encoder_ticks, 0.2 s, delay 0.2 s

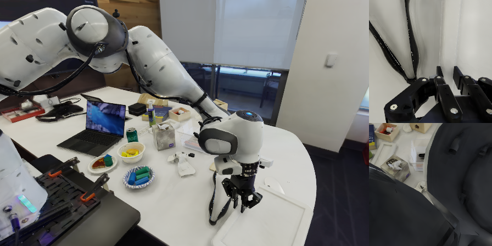R joints -26 61 -30 -90 39 141 116, 407 -545 98, -1 -5 -100, -19 -98 5, 23. Camera -49 -614 642, 76 47 -45, 52 -85 -2
1754,2737,1704,1022,2494,3657,3370,23

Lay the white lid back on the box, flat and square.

1788,2647,1696,961,2445,3645,3280,0
